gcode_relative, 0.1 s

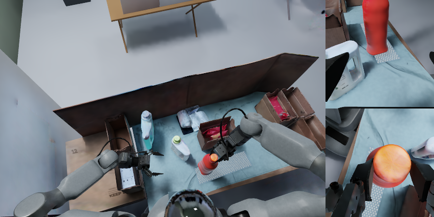R 283 -197 297, -24 41 -88, 85 52 1, 42. L 275 66 244, -7 -94 -34, -100 7 0, 97. Camera 57 55 1307, 47 0 -88, -5 -100 -2

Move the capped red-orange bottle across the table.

T1 G91 G1 X-3.8 Y22.7 Z0.0 A0.1 B0.2 C4.7 S0.0
T2 G91 G1 X0.0 Y0.0 Z0.0 A0.0 B0.0 C0.0 S98.1
